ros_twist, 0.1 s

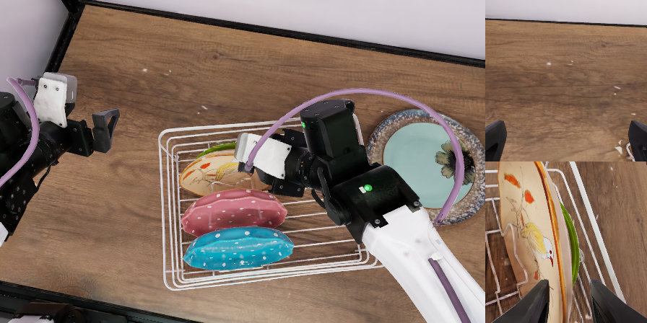R 354 6 183, 30 63 -71, 94 -6 35, 29. L 383 321 188, 82 -14 -55, -9 -99 11, 88. Camera 151 1 758, 31 6 -95, 18 -98 0

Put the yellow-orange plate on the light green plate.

right_twist: {linear: {x: -0.001, y: 0.002, z: -0.007}, angular: {x: 0.00, y: 0.00, z: 0.00}}
right_gripper: {position: 0.030}
left_twist: {linear: {x: 0.000, y: 0.000, z: 0.000}, angular: {x: 0.00, y: 0.00, z: 0.00}}
left_gripper: {position: 0.088}
